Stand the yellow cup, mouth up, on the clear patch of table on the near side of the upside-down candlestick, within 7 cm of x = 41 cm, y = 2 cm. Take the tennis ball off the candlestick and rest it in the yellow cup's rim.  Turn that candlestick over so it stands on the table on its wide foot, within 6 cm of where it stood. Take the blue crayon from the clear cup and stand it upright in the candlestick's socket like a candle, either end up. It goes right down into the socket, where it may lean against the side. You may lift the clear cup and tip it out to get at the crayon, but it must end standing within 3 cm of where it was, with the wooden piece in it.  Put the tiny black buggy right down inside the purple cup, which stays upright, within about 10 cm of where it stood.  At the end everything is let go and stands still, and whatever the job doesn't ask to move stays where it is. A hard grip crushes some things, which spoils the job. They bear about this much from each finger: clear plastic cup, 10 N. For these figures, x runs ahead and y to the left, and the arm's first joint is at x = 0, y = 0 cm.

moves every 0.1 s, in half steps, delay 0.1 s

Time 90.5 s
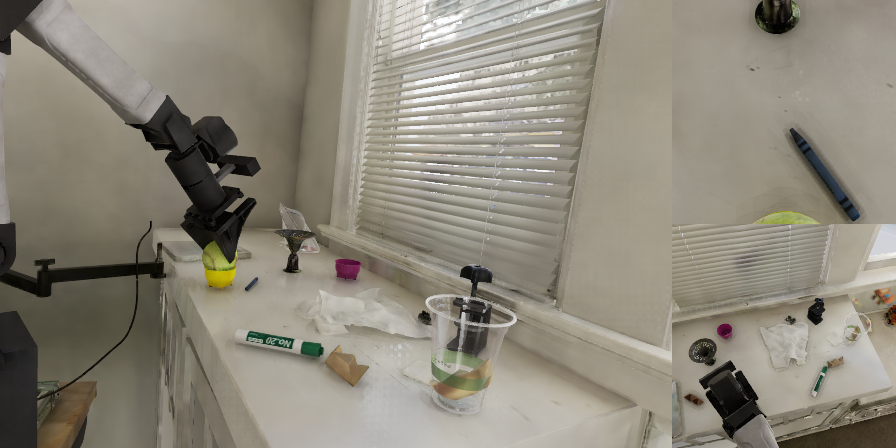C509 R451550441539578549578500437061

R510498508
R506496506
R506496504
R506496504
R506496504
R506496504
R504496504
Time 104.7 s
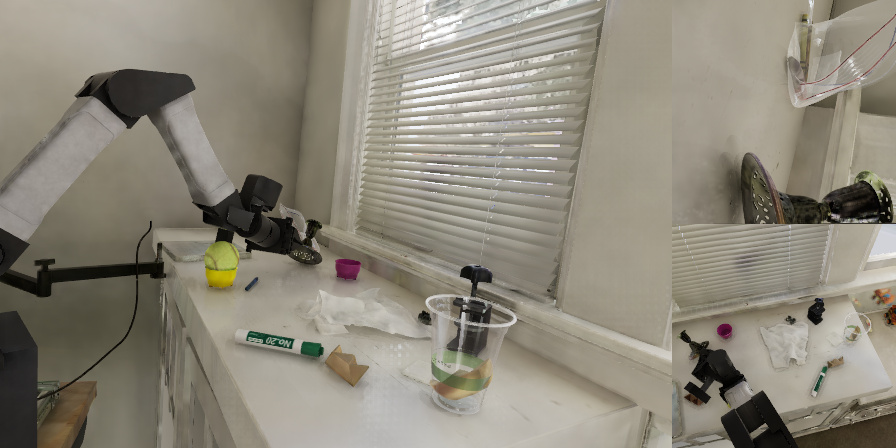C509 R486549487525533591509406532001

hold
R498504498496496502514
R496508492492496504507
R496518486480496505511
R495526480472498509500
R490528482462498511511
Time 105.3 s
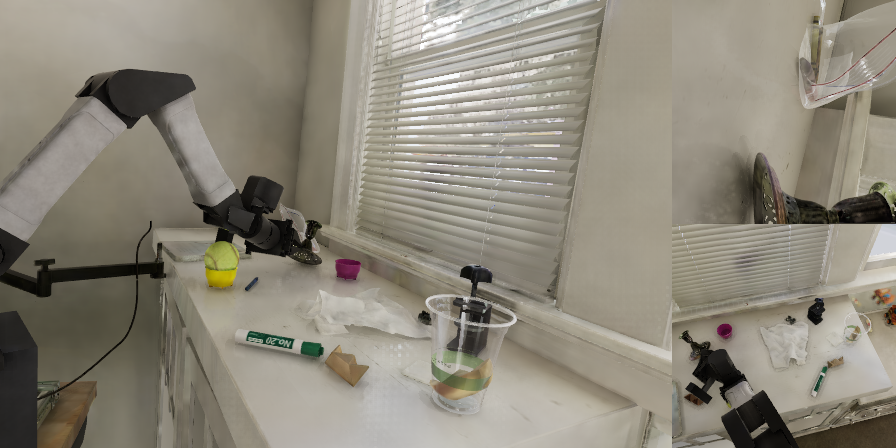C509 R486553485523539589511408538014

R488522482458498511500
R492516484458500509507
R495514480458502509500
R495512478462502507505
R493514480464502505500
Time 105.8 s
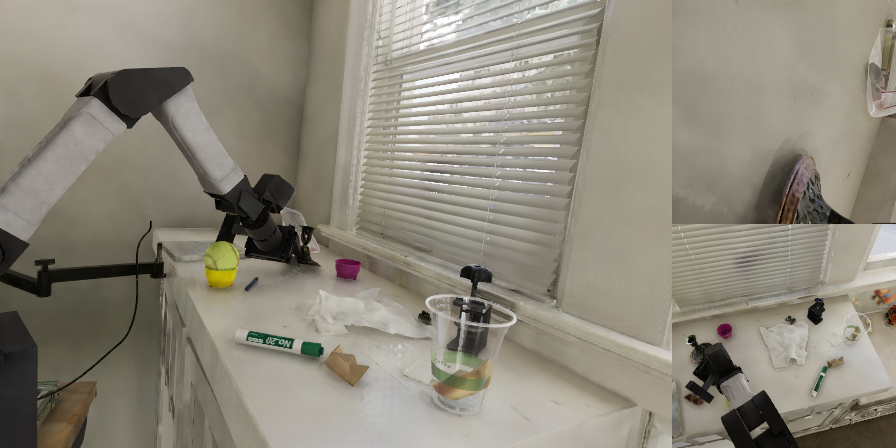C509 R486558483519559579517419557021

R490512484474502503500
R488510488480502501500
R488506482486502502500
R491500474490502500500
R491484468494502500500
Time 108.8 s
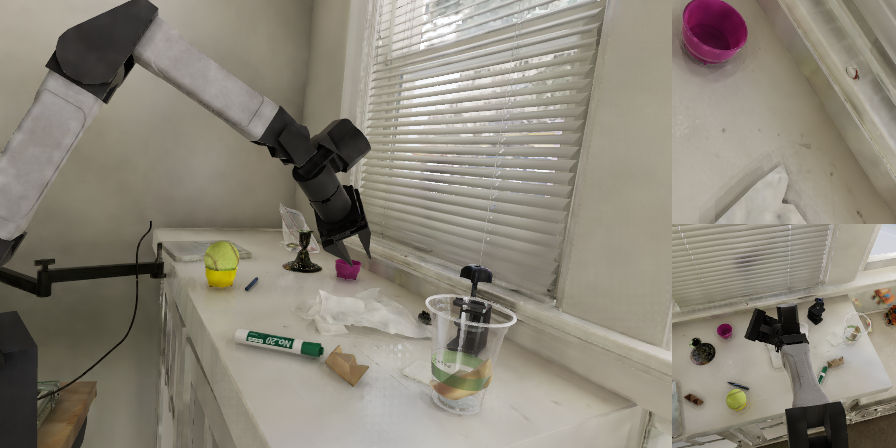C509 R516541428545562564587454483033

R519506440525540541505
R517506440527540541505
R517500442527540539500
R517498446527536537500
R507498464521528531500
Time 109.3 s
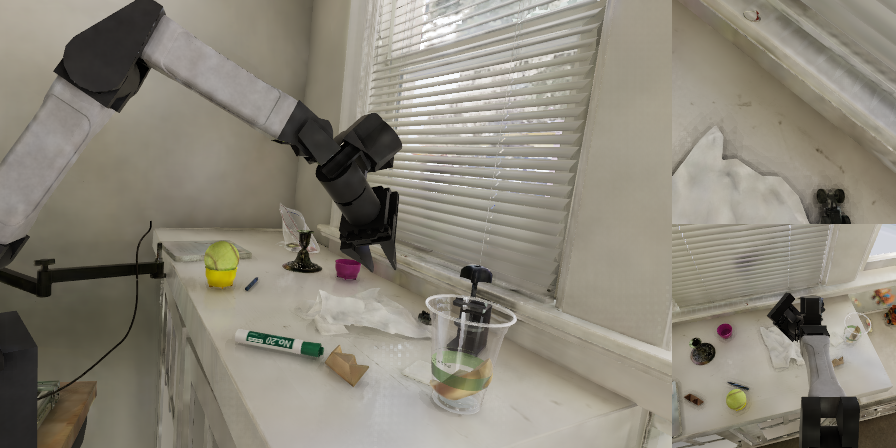C509 R525541415551561560585474454037

R501500474519524526500
R497502480517520524500
R498500482517518522500
R501500478515516520500
R496500482512512518500
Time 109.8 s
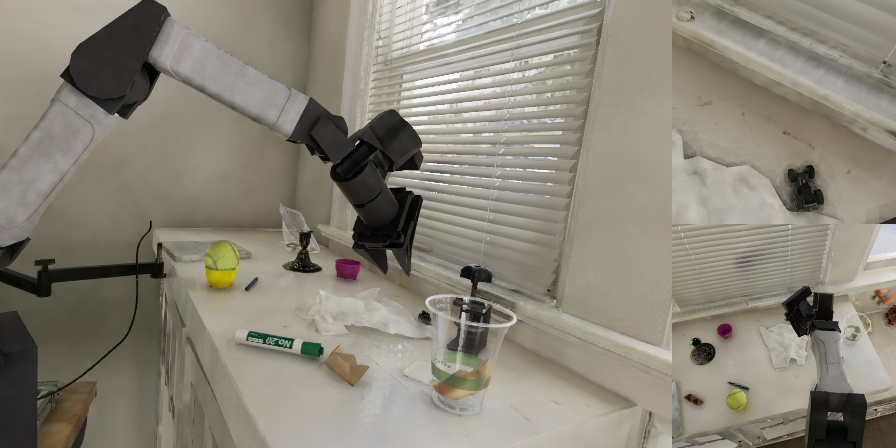C509 R529540408554560559579488440037

R494498488512510516500
R492500492510510516500
R492500490512510516500
R496498486510512516500
R496498486510510514500
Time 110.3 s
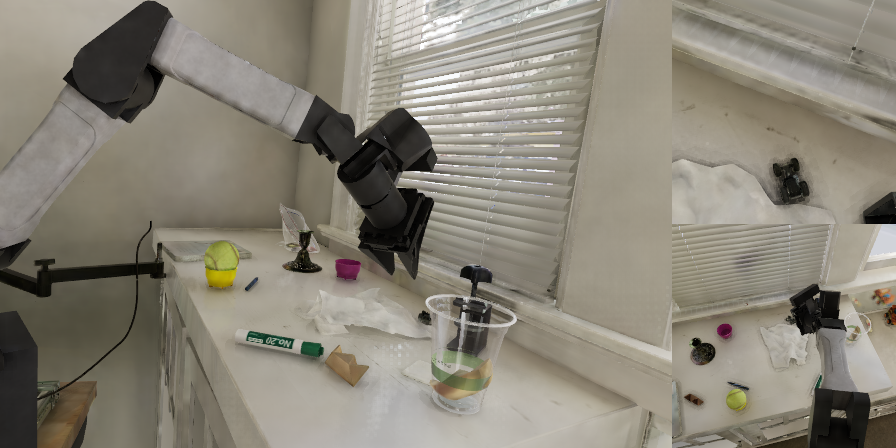C509 R531540406555560558575494435037

R492498490508508512500
R488500498506504510500
R486500502506502510500
R486500502504502510500
R486500502504502508500
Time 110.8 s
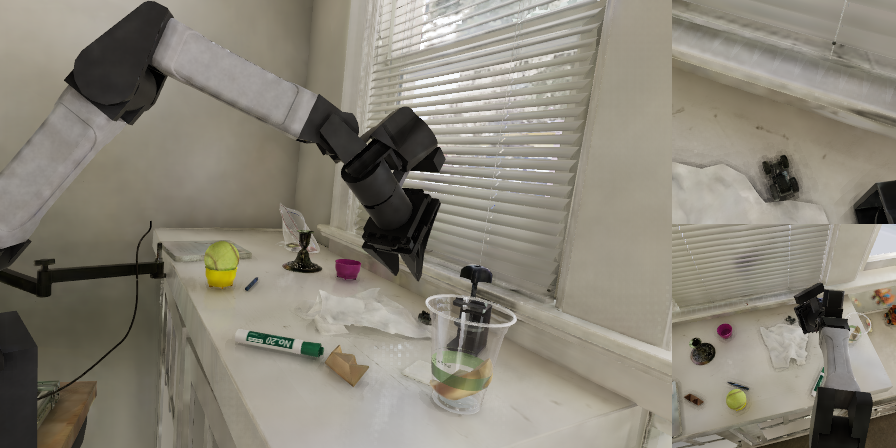C509 R531540404555560558574497432037

R490500502504500506500
R494498502
R496498500
R498496498
R502496498
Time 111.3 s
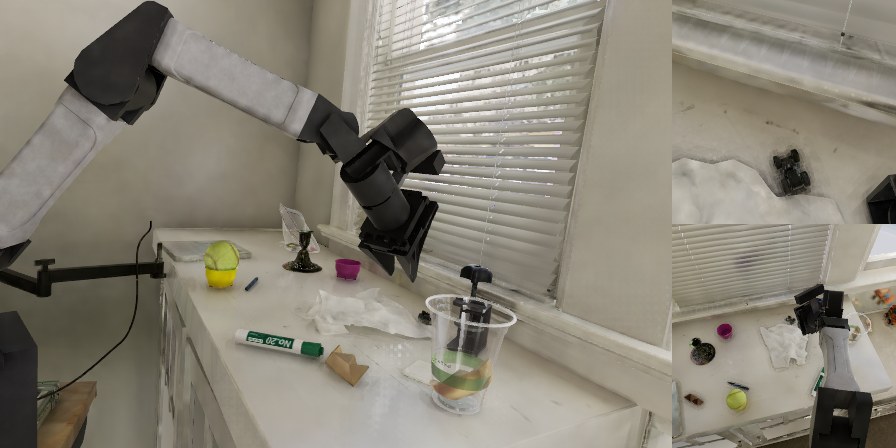C509 R530541405553561559574501432037

R502496498
R502496500
R502496500
R502496500
R502496500
R502496500
R502496500
R512506514
R521516529
R537534545
R549556553498498502500
R535554547
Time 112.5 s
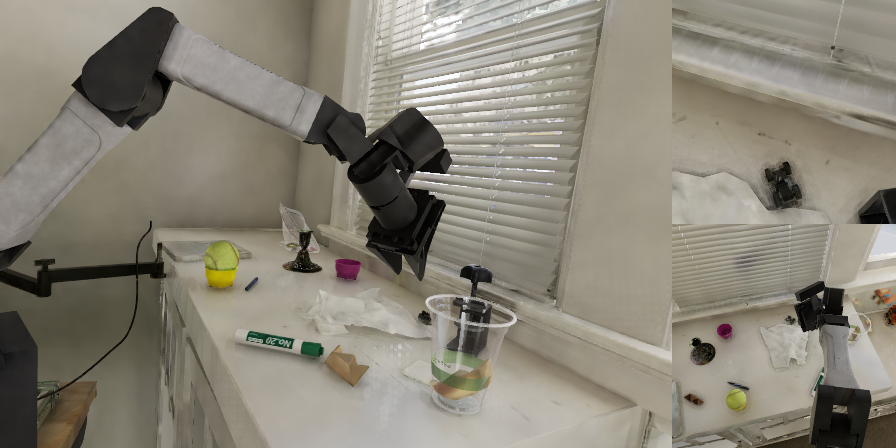C509 R535542407554560559574501432037

R537554551
R537550547
R539538539
R529548535496504502500
R521554531496504504500
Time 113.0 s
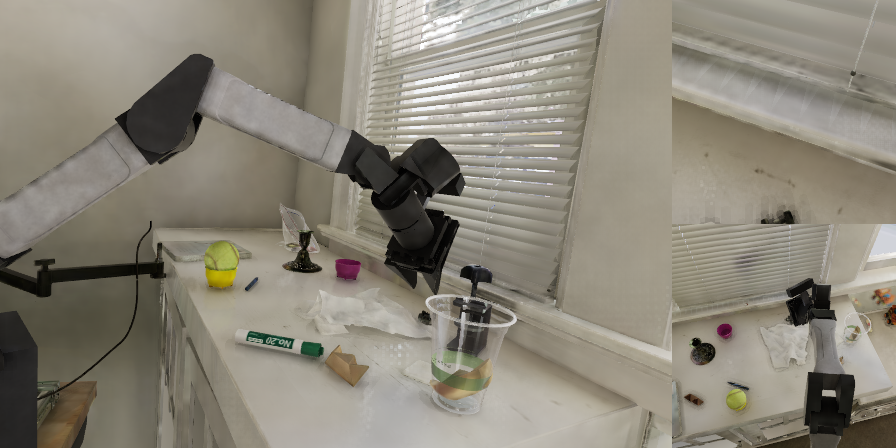C509 R542548416553559561575501434037

R521552529496504504500
R515546522494504504500
R509544520494504504500
R506540518494504504500
R506540516494504506500
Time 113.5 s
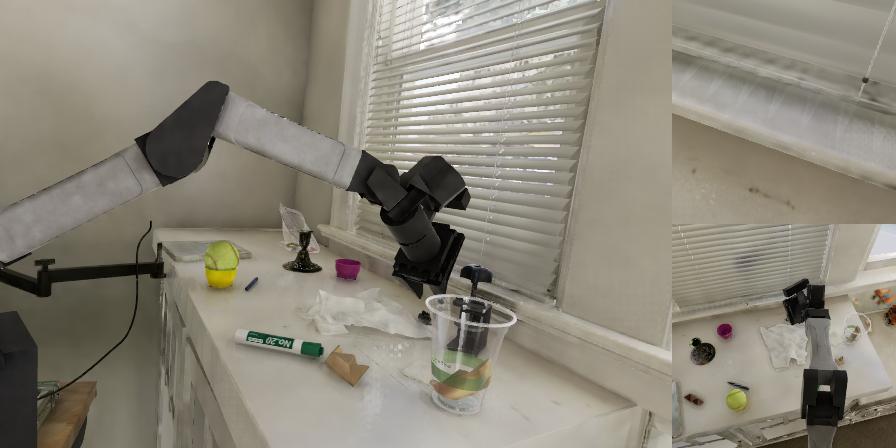C509 R546553419553559561575501434037

R504542514494504506500
R502542512494504506500
R496544512494504506500
R498544512494504506500
R500544512494504504500
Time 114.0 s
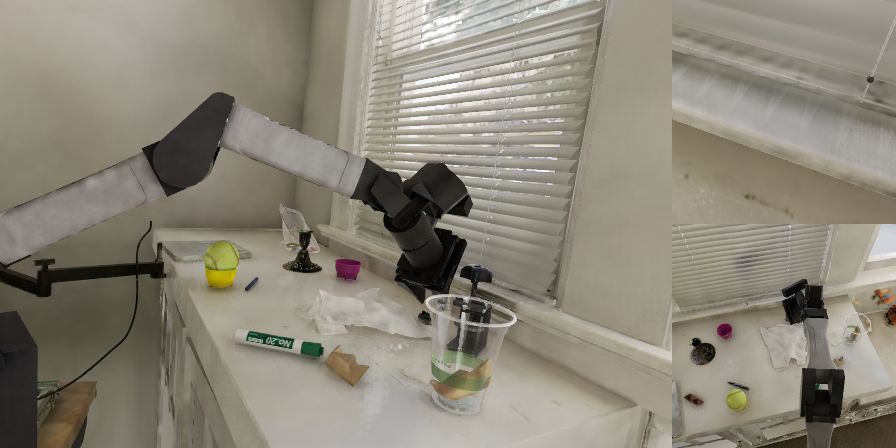C509 R547555420553559561575501434037

R500540512494504504500
R500534510496504504500
R500526510
R502522508
R502522508
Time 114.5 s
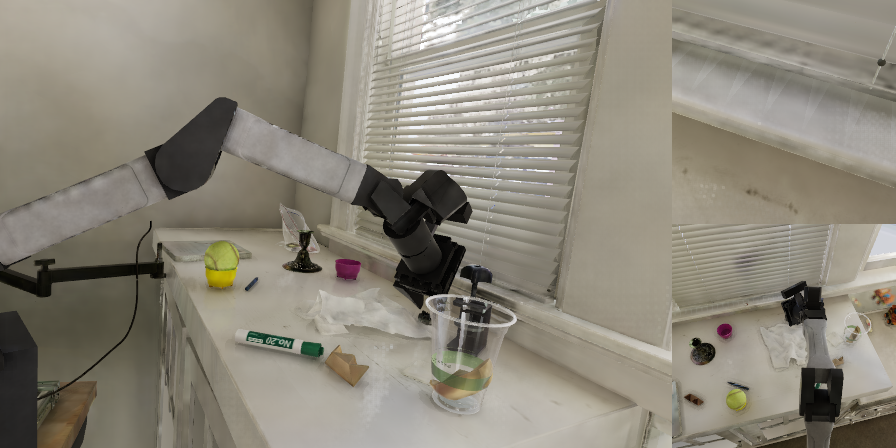C509 R547558421552560561575502434037

R502522508
R500520508
R502514506
R502504504
R504498500
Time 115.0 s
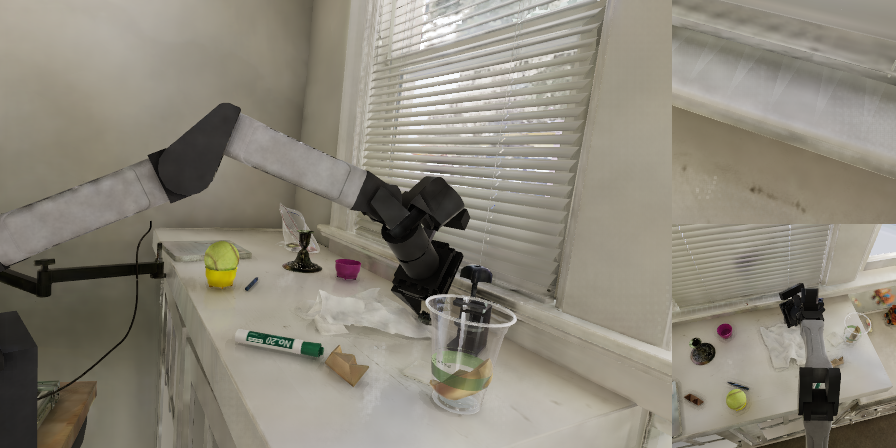C509 R546561422552562559574502433037

R506494496
R504494498
R504494498
R504494498
R504494498
R504496498
R502496498
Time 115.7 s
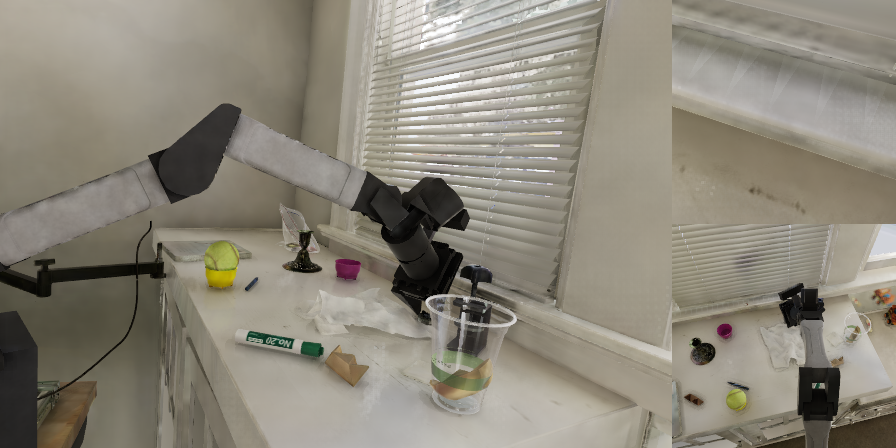C509 R547561422552562559574501433037

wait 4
R496488494
R494478488
R486464482
R477450473
R463434459
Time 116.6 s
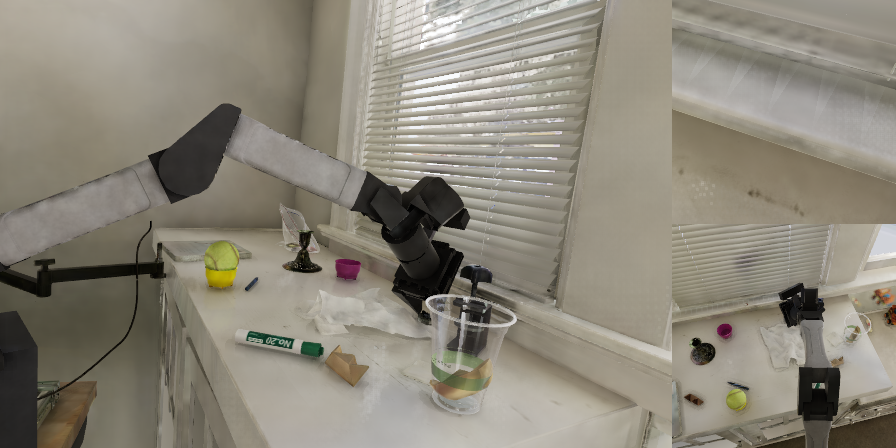C509 R546561422552562559574502433037

R453418447
R449408441
R447406441500496494500
R445414445500494492500
R443422449502494494500
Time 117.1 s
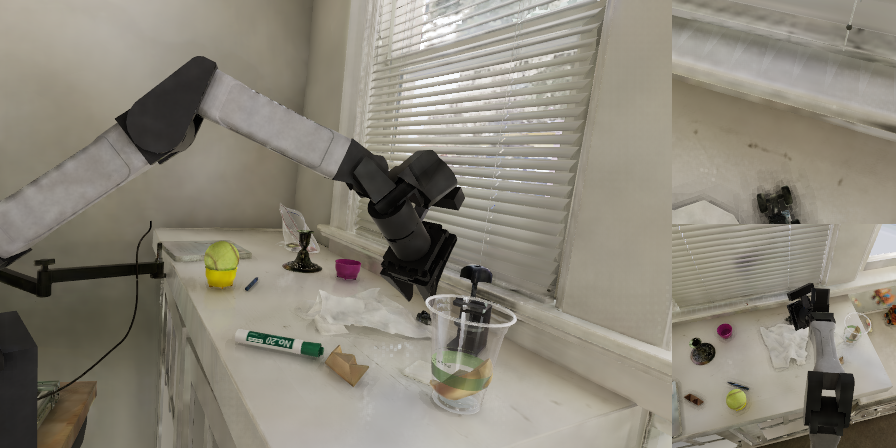C509 R538550410553563556572501430037

R449432461504500494500
R457434469504508494500
R470438487506520492500
R480438499508532490500
R494442504508544488505
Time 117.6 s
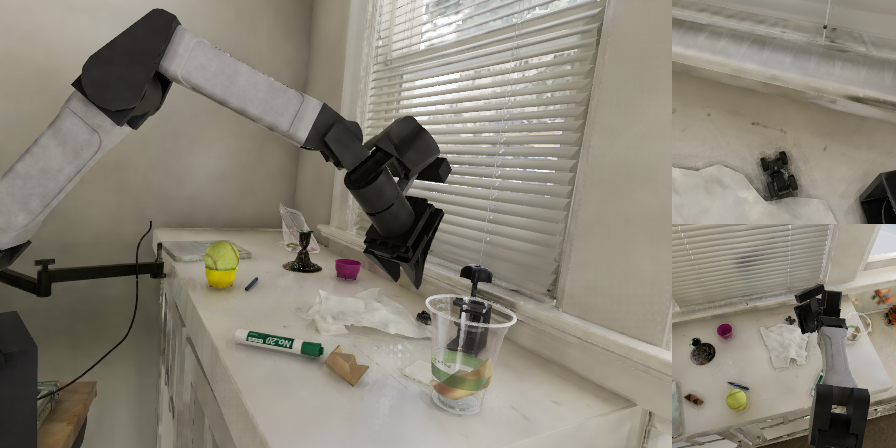C509 R532542404558561553566502425037

R500446506508550488505
R502450512508554488500
R502452508508556488500
R502456500506560486500
R502458494506562486500
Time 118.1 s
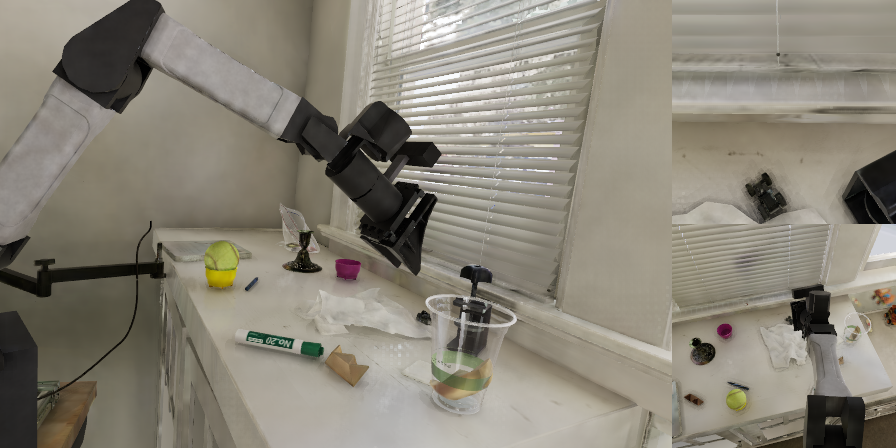C509 R533537408574557535542501409042

R500462492506562486500
R498466492506562486500
R496470490504562486500
R494474488504562486500
R494480488502562486500
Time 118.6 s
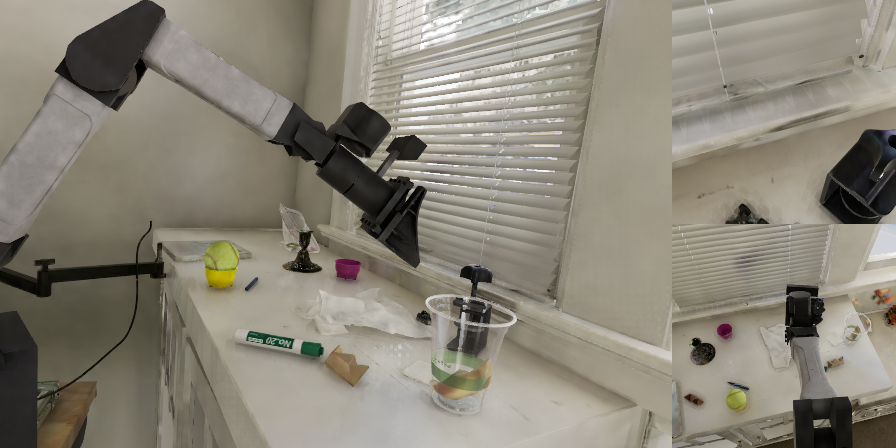C509 R534535409586551508509501400042

R494488486502562488500
R496496488502562488500
R500504490500562490500
R500516490498560492505
R492526488496556498505
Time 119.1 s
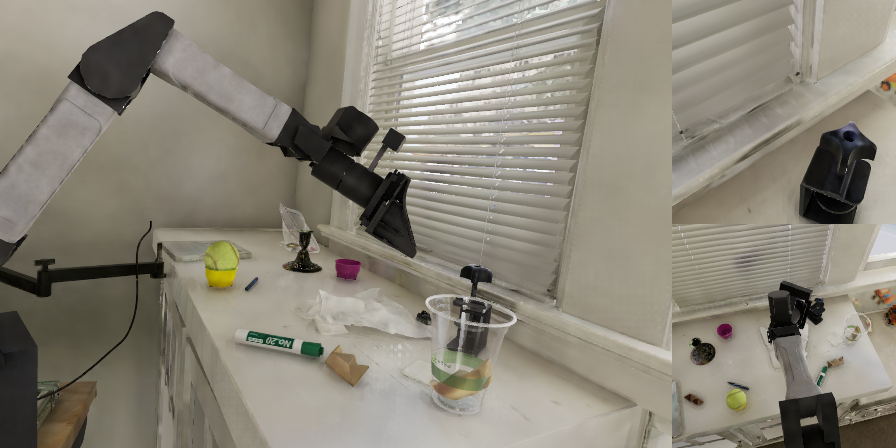C509 R536532411589543482478503402043

R484530482496544502500
R481532480494540506500
R480530482494536506500
R484526486494526506500
R480524490492516508500
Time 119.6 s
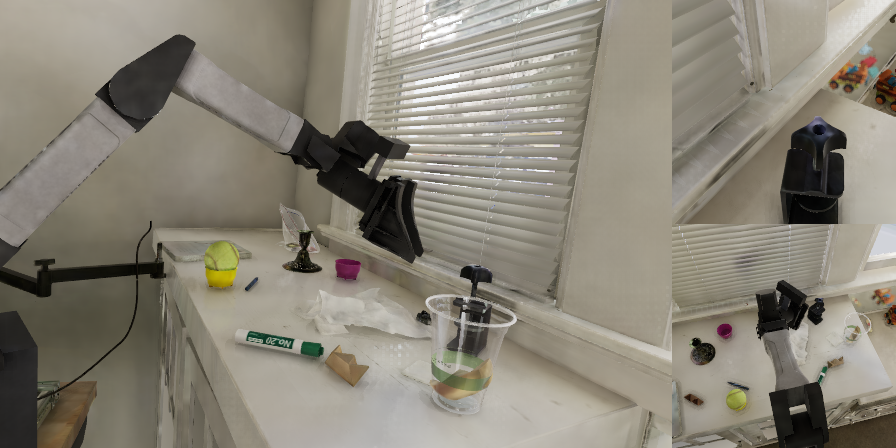C509 R537534410583539459454506412047

R480522492492508510500
R484518492494506510500
R486518496494504510500
R486518498494502510500
R486518498494500508500
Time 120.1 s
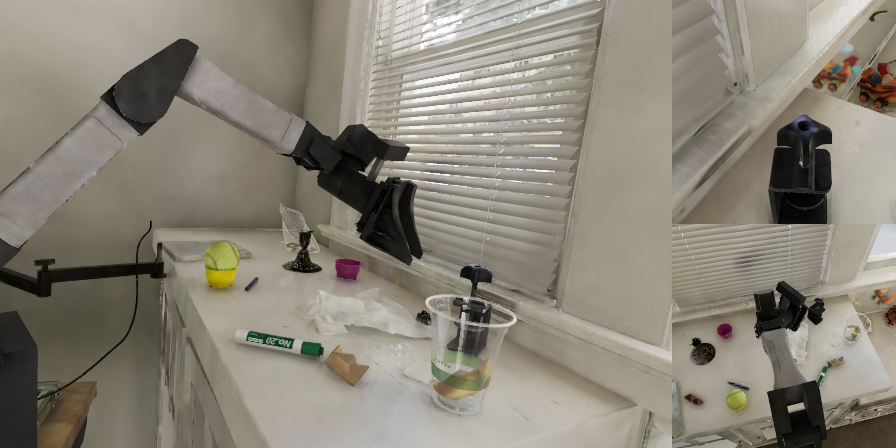C509 R536535409581539456450504413047

R490514500496500506500
R494508500
R496508498
R498506498
hold
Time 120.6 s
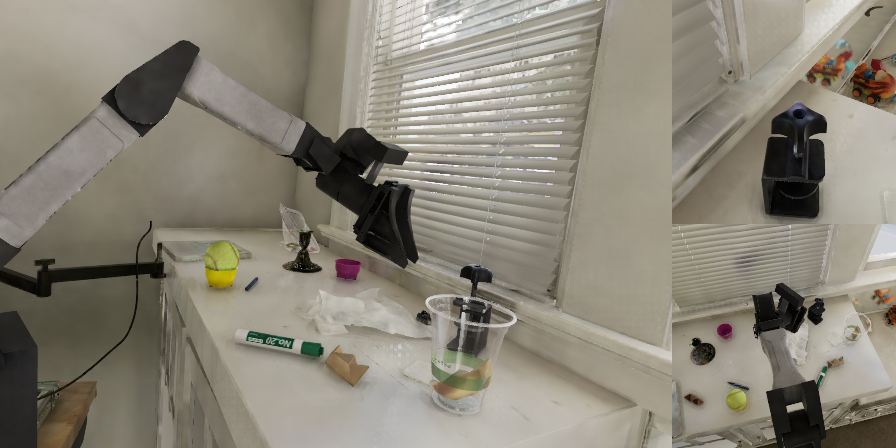C509 R535536409580540455450502413047

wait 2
R497498480498498500500
R493494462498498498500
R496484438496494494500
R504454424498490486500
R534420417503486474500
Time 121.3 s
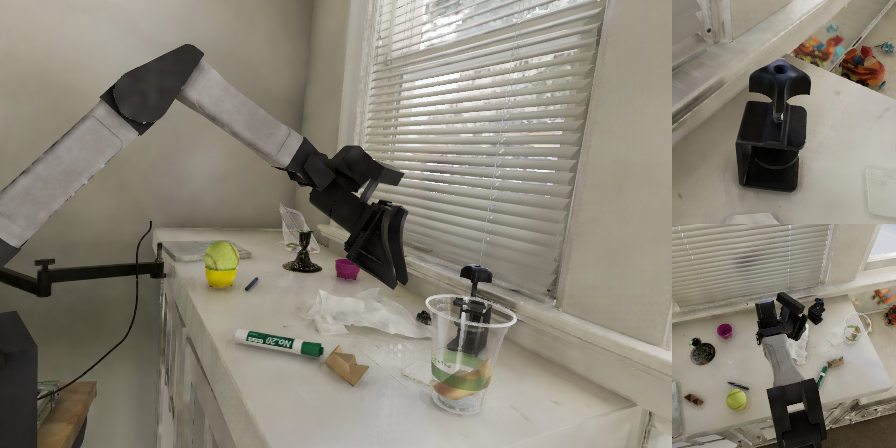C509 R530545404577544453451493413047

R556402425507484466500
R557406455507482466500
R553426475505480470494
R548440485505480476494
R544446487505482478500
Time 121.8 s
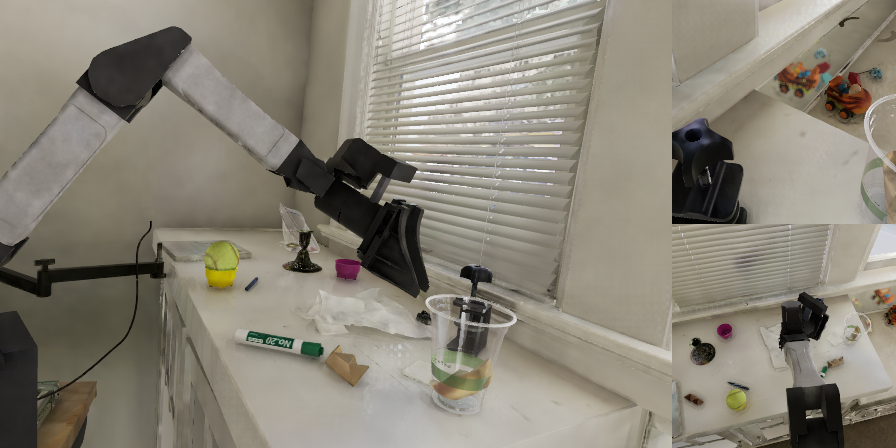C509 R537541389582537455453496412038

R542450489504484480500
R534458485502488484500
R532466487502490486500
R530472491500490488500
R532474493500490488500
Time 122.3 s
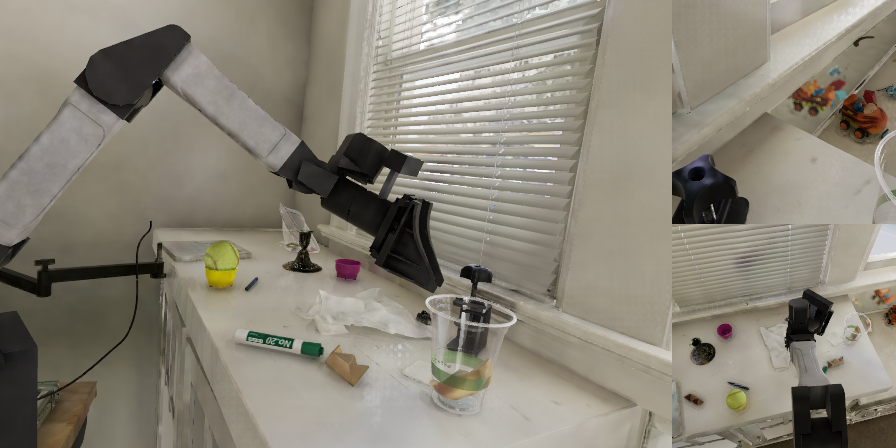C509 R541538387585533459457498410041

R532478491500490488500
R534480489502490488500
R534478491502492488500
R530474495502492488500
R528472499502492488500
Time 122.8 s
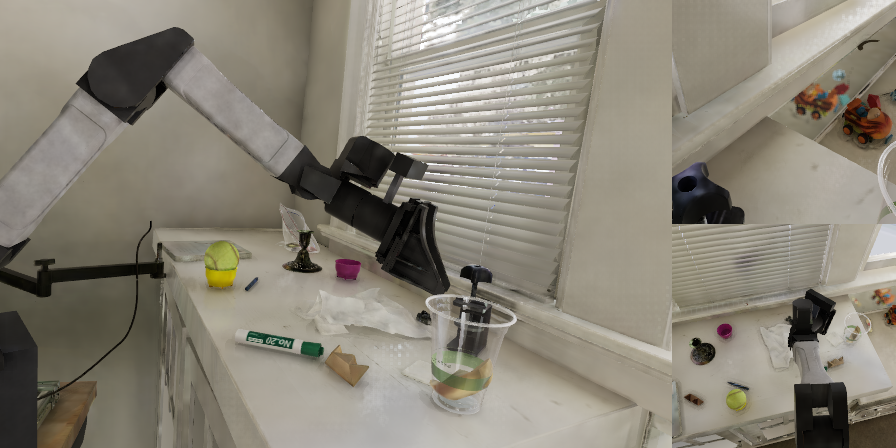C509 R542540385585533460458498409041

R526466503502492488500
R526464503502494488500
R524464501502494488500
R524464501502494488500
R520468499502494490500
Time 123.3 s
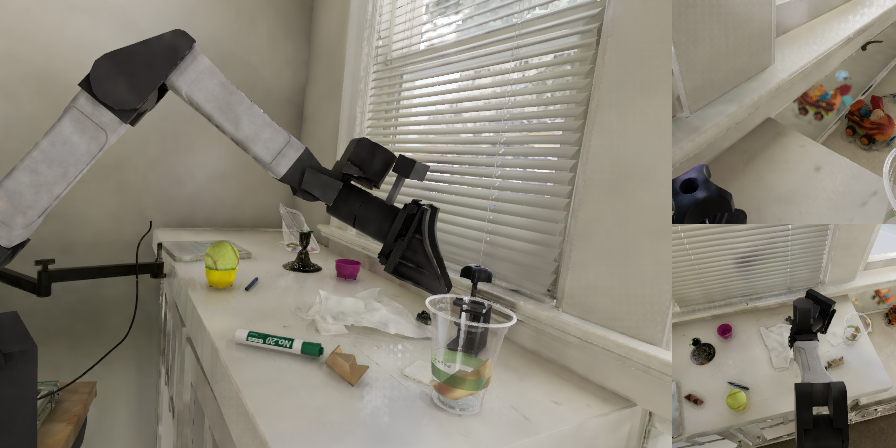C509 R544539385587532461460499409041

R514476498502496492500
R508486500
R502494502
R498498504
hold
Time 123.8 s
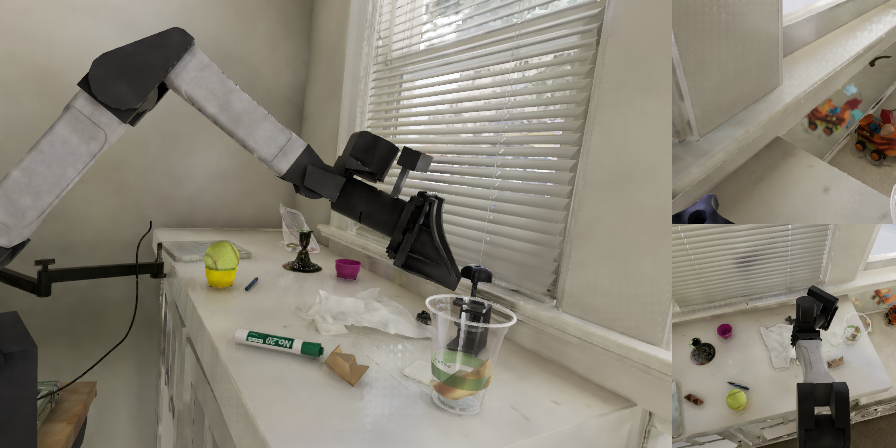C509 R546536385588529463461501408041

hold
R498484494500498500500
R498470486498494498500
R499450474496490496500
R499428462496486494500
R497404452496482490500
R493390448494478488500
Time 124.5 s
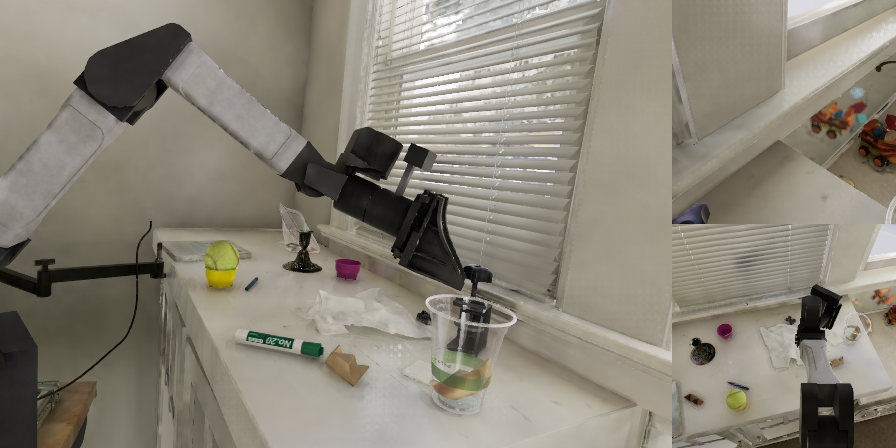C509 R548532380590528468467500406041

R491396448494474488500
R489412450492472490500
R489436448492468492500
R487452446490464494500
R487466442490462492500
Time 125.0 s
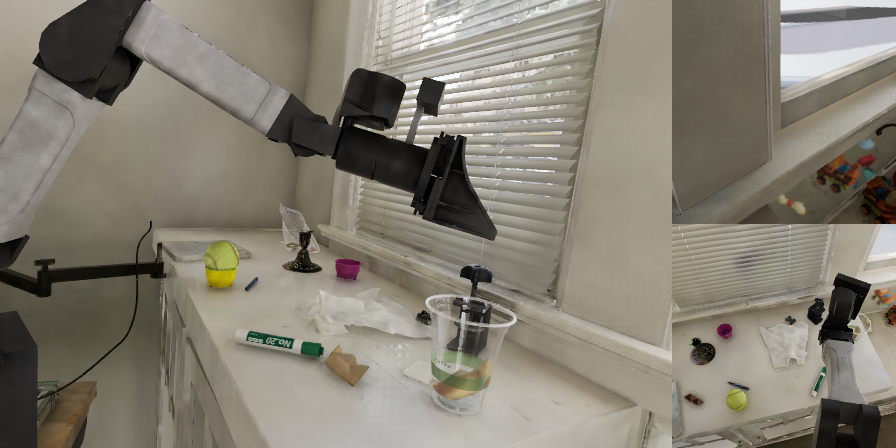C509 R549516369596520479479500402041

R488470440490460490500
R489480444490456488500
R489488448490454486500
R489504454492454486500
R491524458494456486500
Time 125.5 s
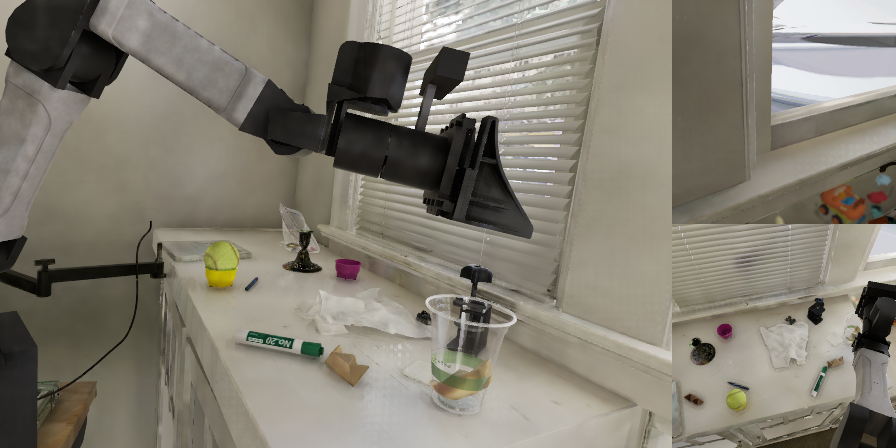C509 R550512351599513498499497400041

R495552464494458488500
R499582468496460494500
R497608472498462498500
R495606478498466500500
R492578490500474500500
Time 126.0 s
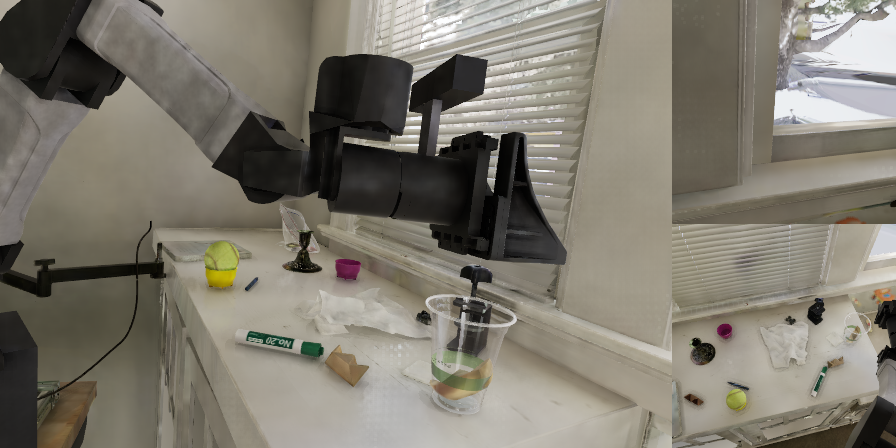C509 R550518339598503519519493402041

R492560498500480498500
R494546500500482496500
R494544498500486496500
R494550490500488500500
R494542490502492502500
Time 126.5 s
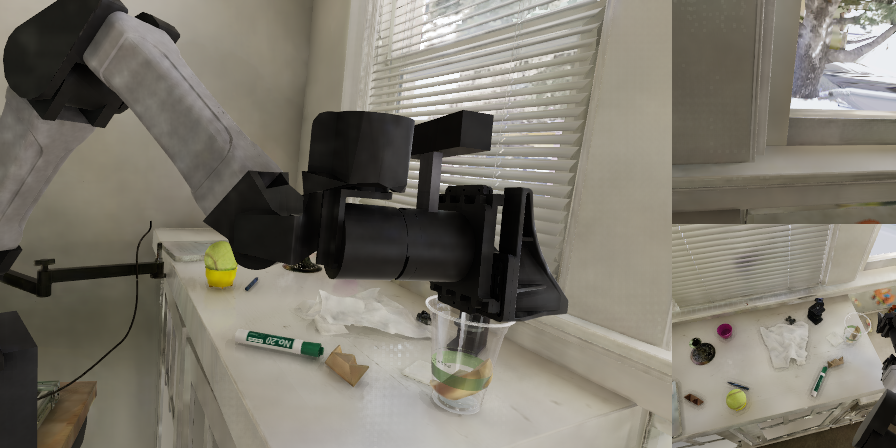C509 R550527337595500530530492405041

R496534492502494502500
R498526494
R500524494502496500500
R500526492502496500500
R500528488502496500500
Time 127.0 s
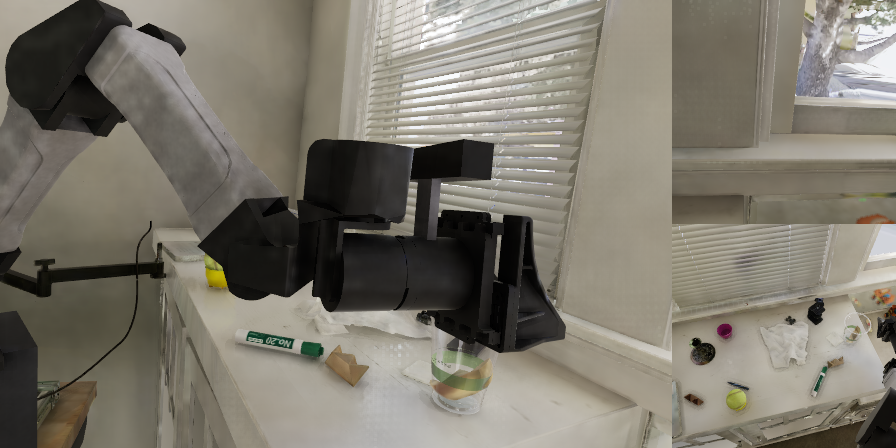C509 R549532336594500533533492406041

R500522488
R500514492
R500508496
R500504498
R500506498
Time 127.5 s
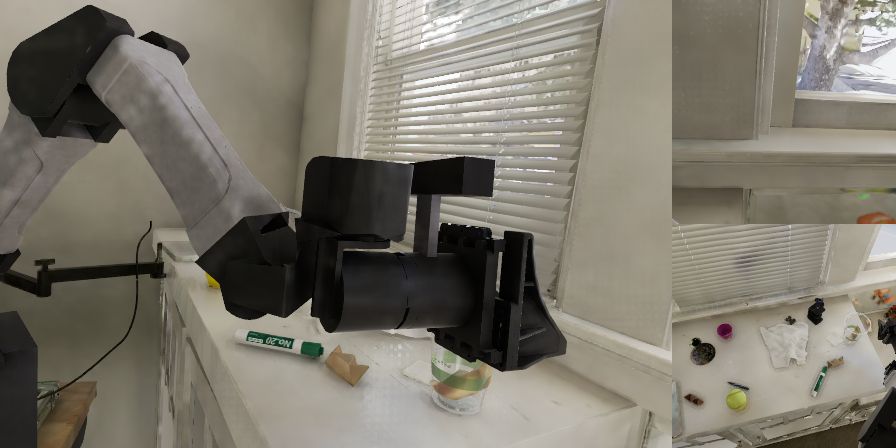C509 R549534334594500535534491407041

R500506498
R500508496
R500508496
R500508498
R500504498
hold
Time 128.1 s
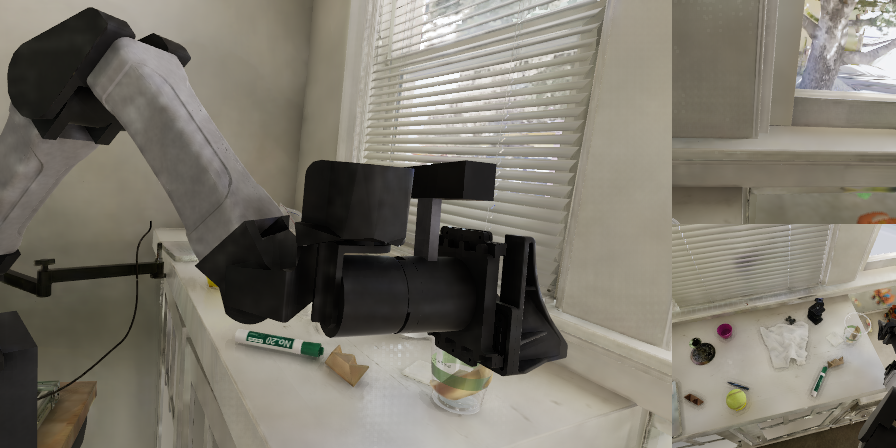C509 R549535334594500535534492406041

hold
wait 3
R492480502498500496500
R486458504498500492500
R476430517496496490500
R467404533494494490500
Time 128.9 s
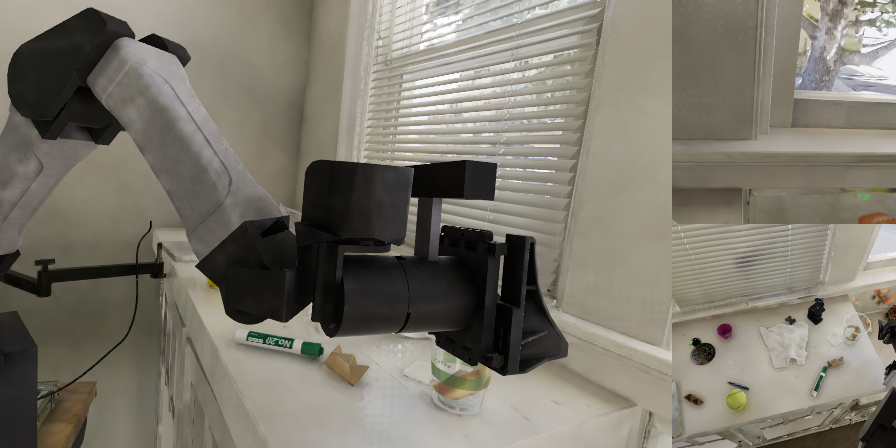C509 R549534334594499535534492406041

R461396559492488496500
R460398581492484504500
R464430577494486510500
R468476597493482524500
R469514607493478534500
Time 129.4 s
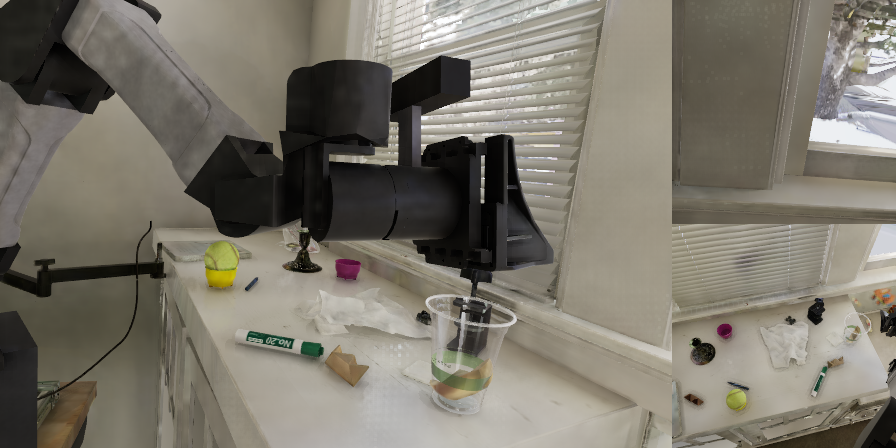C509 R545515340592496539538486409041

R467532611493478542500
R463526611491478542500
R463508609487478536500
R463492605485478532500
R468480575488484520500
